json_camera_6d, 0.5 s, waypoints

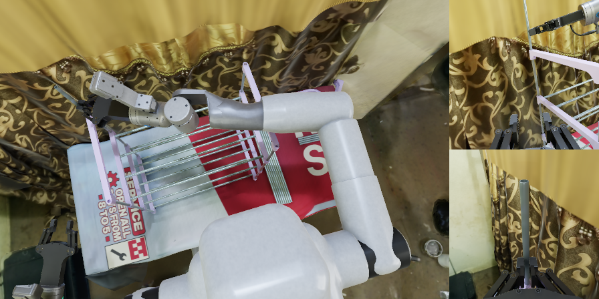R -340 -103 728, -97 -12 21, 17 -96 24, 6. L -396 183 746, 9 -98 18, 99 10 6, 30. Camera 1231, 0 -24 -97
{"right": {"position": [-0.340, -0.103, 0.728], "rotation": [-0.175, -0.268, -0.947, 0.167, -0.956, 0.240], "gripper": 0.006}, "left": {"position": [-0.396, 0.183, 0.746], "rotation": [0.077, -0.169, -0.983, 0.993, 0.099, 0.060], "gripper": 0.030}}

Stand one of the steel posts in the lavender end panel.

{"right": {"position": [-0.340, -0.101, 0.738], "rotation": [-0.176, -0.266, -0.948, 0.167, -0.957, 0.237], "gripper": 0.000}, "left": {"position": [-0.396, 0.183, 0.746], "rotation": [0.077, -0.171, -0.982, 0.993, 0.099, 0.061], "gripper": 0.030}}
